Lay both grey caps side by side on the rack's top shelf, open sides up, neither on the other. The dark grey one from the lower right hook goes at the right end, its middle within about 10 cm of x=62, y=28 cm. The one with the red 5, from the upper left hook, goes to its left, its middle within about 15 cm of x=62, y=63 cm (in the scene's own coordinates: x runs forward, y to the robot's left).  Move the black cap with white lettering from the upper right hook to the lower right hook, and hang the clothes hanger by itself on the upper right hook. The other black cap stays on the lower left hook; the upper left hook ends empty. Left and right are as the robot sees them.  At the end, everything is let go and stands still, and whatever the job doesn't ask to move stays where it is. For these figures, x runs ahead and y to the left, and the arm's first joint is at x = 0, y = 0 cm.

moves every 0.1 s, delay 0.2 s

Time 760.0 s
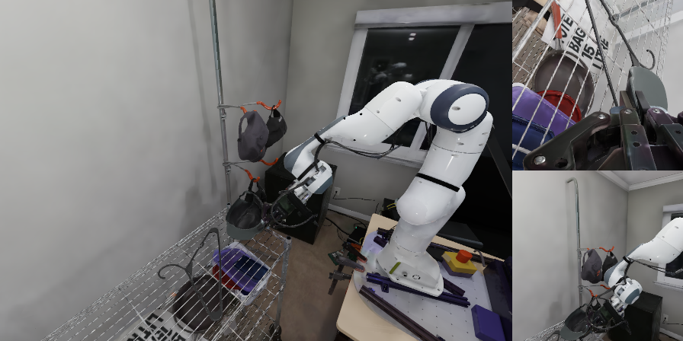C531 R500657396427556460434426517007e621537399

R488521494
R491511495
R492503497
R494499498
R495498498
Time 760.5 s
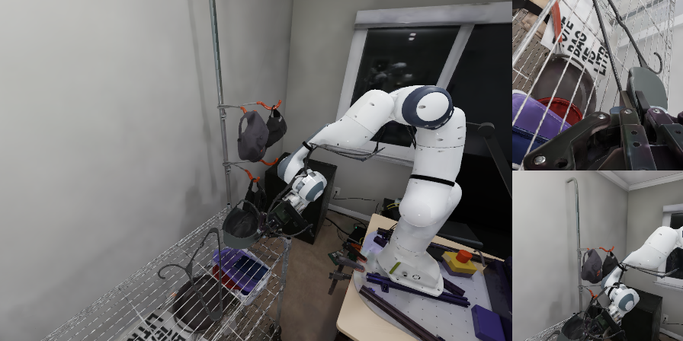C531 R497666394426553458436425519007e613542410

R496498497
R497499498
R498499499
hold
hold
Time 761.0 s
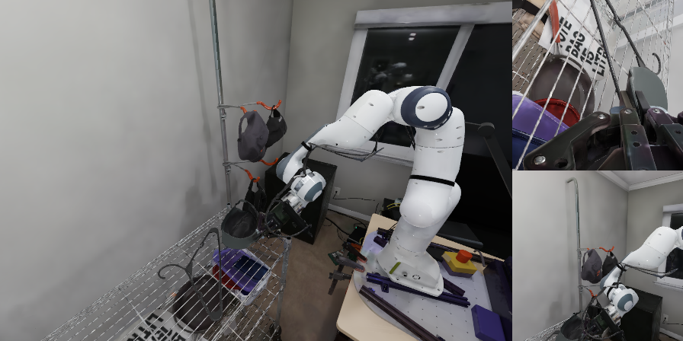C531 R496666394426553459436425519007e612542410

hold
hold
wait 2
R500500499500500499533
R500500499500500499533
R500500499500499499532
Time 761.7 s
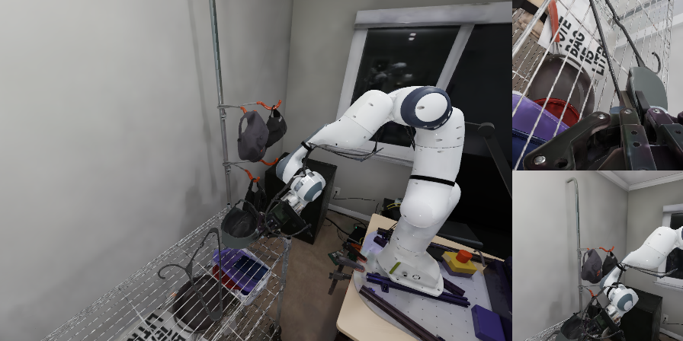C531 R496666394426553459436425519009e612542410

R501500499500499500522
R501501499500499500512
R502501499
R502501499
R502501499
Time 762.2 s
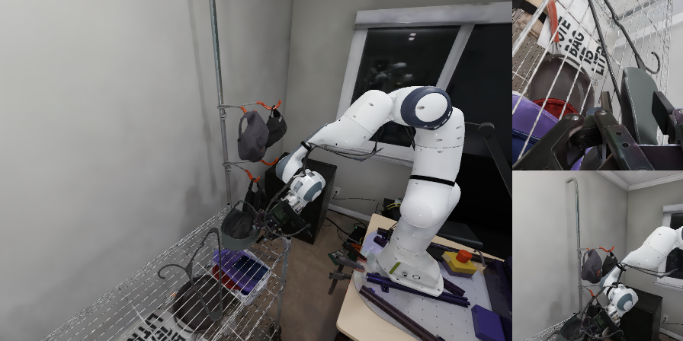C531 R495665394426553459436425520041e612542410

R502501499
hold
hold
hold
hold
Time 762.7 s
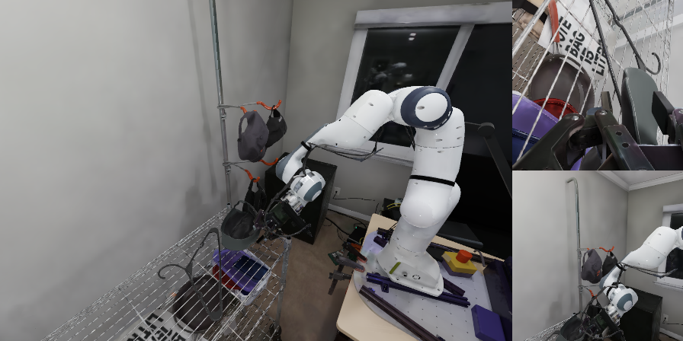C531 R495666394426553459436425519041e613542410

R510494502
R519486504
R531473511501500500500
R541461518
R543450534508501502500
R542444548514502502500
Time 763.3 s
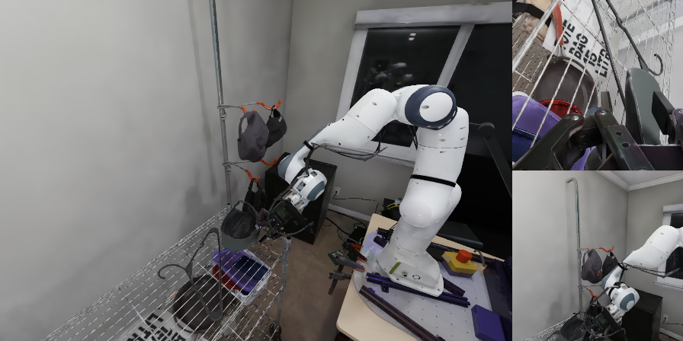C531 R500663395427553457435426519041e617540404

R537440562519503502500
R533437571522503503500
R531436575523503503500
R529437576523503504500
R528439576523502504500
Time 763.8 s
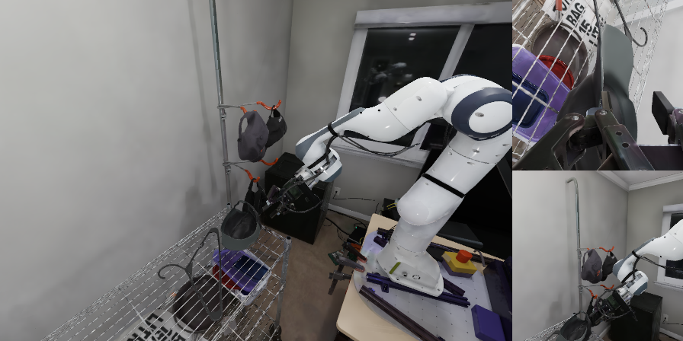C531 R510647415426559469436423506041e631534385

R526441575523502503500
R525442575522501503500
R521441575522501503500e510503487
R519439576522500504500e506501495
R517439578523500504500
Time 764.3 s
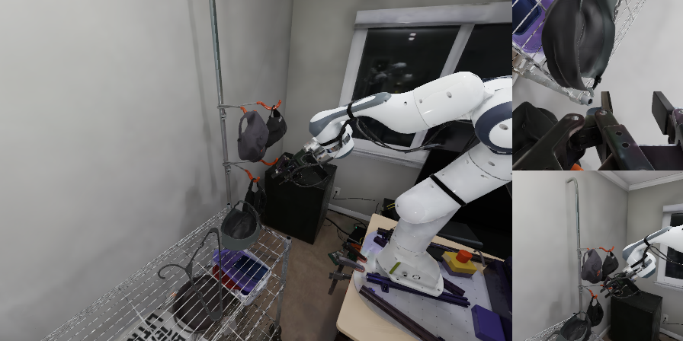C531 R521624447424565493437424484041e639535371

R517440581524500504500
R516441582525500503500
R516441583526500503500
R515442583526500503500
R514443585525500503500
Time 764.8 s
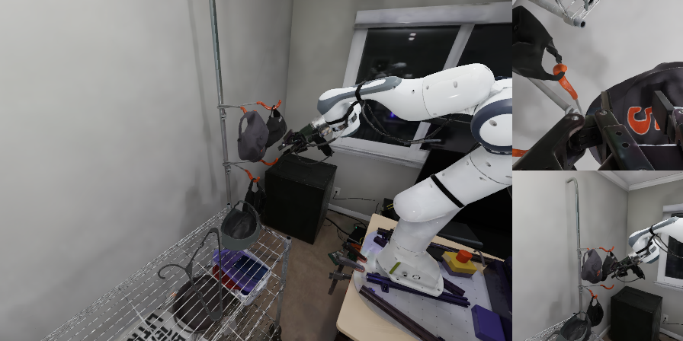C531 R529603475422562513438429465041e640535372

R514444586525500503500
R512446589525499502500
R510447590525499502500
R504455584522499502500
R498462579520499502500
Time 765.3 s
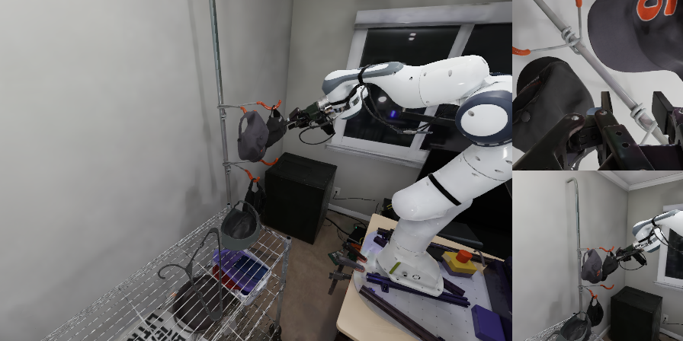C531 R536583504421553532439441447041e638534379

R487479563515499501500
R479491551511499501500
R474501537507499500500
R472505528505499500500
R479502520504499500500
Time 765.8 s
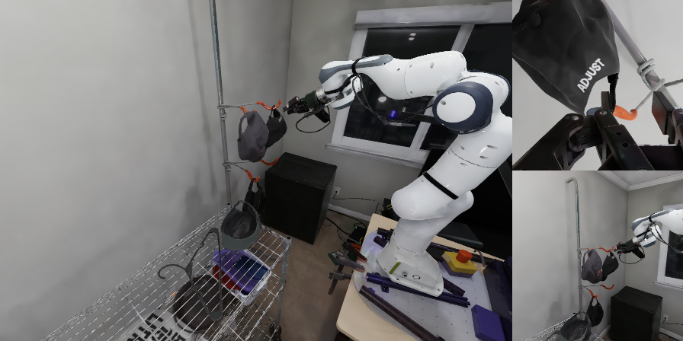C531 R534576523421547540439449439041e635534393

R486499514504499501500
R492495511504499501500
R496494509504499501500
R496494507504499501500
R497495507504499501500
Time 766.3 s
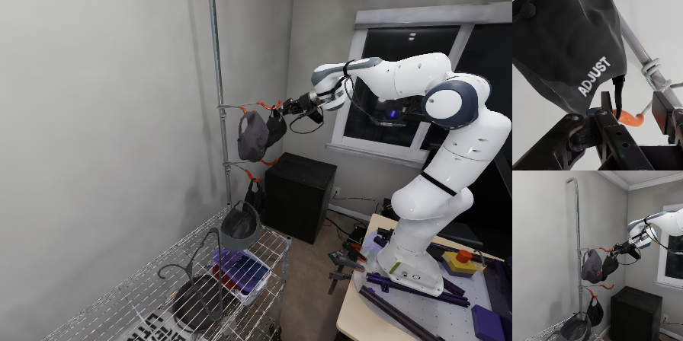C531 R530578527421546540439450439041e633534399

R497496506
R497498505
R498499503
hold
hold
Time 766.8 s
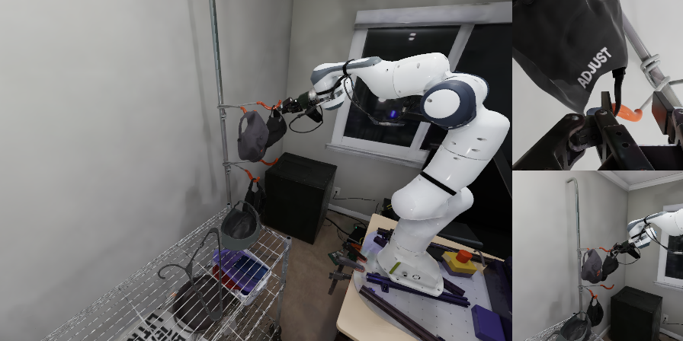C531 R529577528421545541440452436041e633534401

hold
hold
hold
hold
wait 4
R494503502499500499486
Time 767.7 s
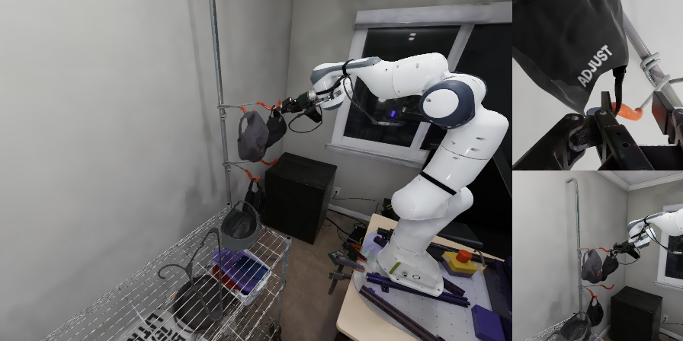C531 R529577529420544541440452436041e633535401

R487507506499500500486
R480510511499500500489
R475514516
R473515518
R473515519
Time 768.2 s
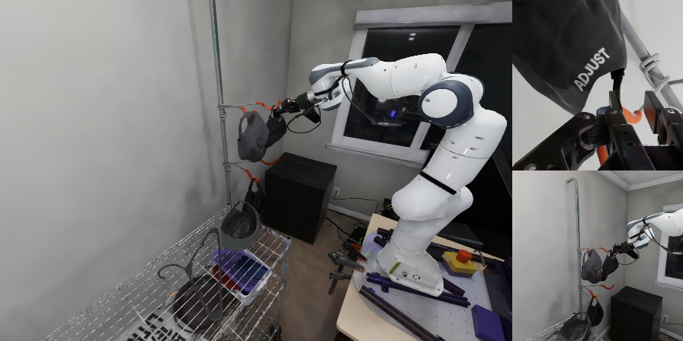C531 R526578529420544541440451436026e632535403

R476513518
R478510516
R484506512
R490503509
R494500507
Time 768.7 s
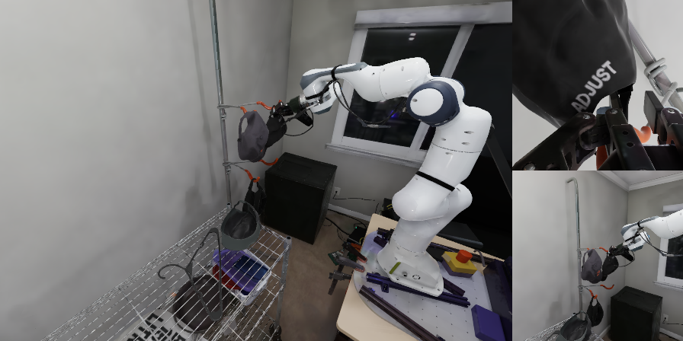C531 R519583533420544541440451437026e629537411

R496499505
R497499504
R497500503
R497501503
R498501502
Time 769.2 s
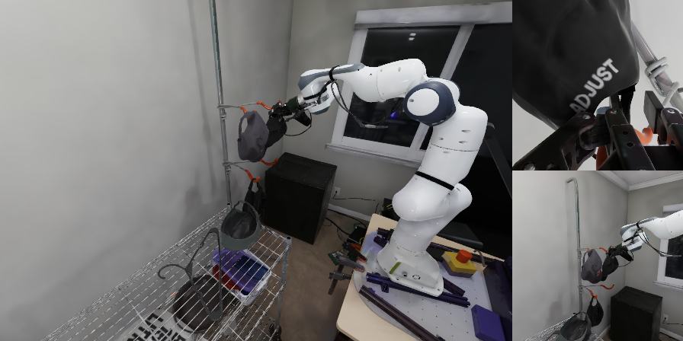C531 R517583535420544541440451436026e629538413

R500501502
hold
R502500501
hold
hold
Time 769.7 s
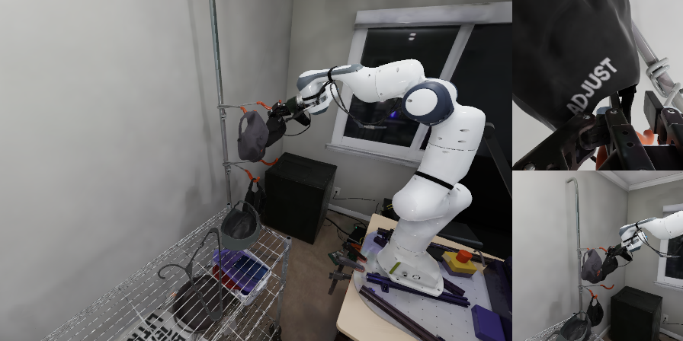C531 R517583536420545541440451437026e628538414

hold
R500500499500500500474
R500500499500500500474
R500500499500500500477
R501500499500500500487
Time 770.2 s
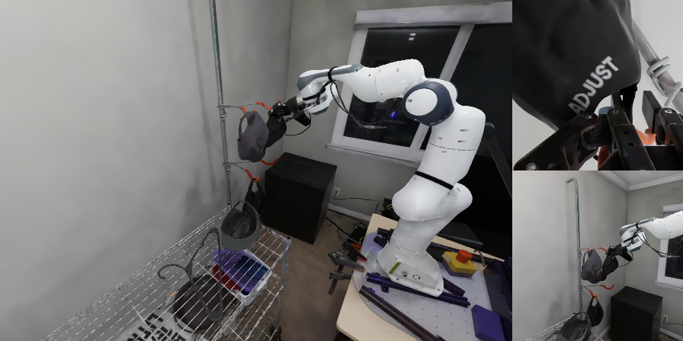C531 R517583536420544541440451437018e628538415

R501500500500500499493
R501500500500500499494
R502498500500498500494
R502496500499495502494
R502494500499492503494
